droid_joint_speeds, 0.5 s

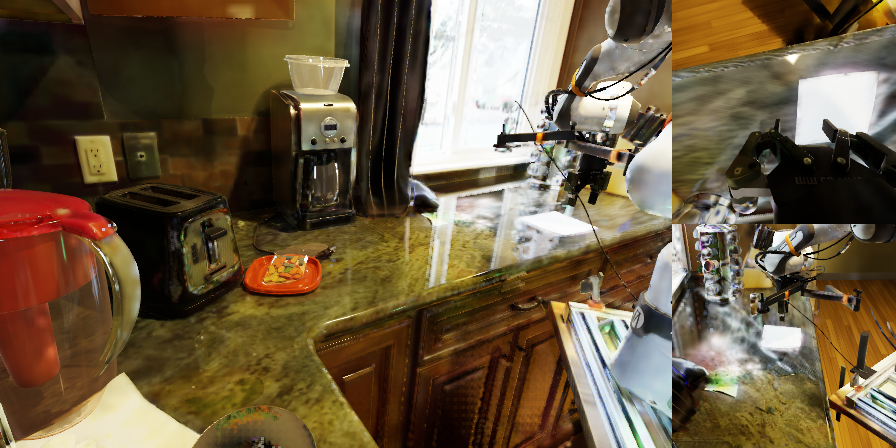R joints -75 27 -16 -106 12 132 -46, 642 -1 53, 0 1 -100, -61 79 1, 73. Camera -622 332 386, 88 32 -36, 35 -94 2

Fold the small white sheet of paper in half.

[0.00, 0.10, 0.01, 0.03, 0.03, 0.05, -0.01, 0.46]
